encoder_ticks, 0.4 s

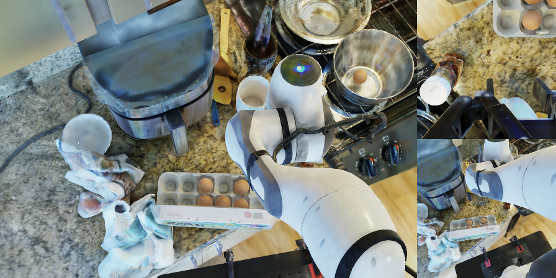R joints -4 -13 -3 -147 0 132 8, 423 -42 162, -2 2 -100, 26 97 1, 50. Camera 78 173 1284, 32 -6 -95, -18 -98 0
2008,1903,2013,380,2043,3552,2144,50

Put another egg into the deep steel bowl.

2039,1836,2059,276,2039,3600,2206,50
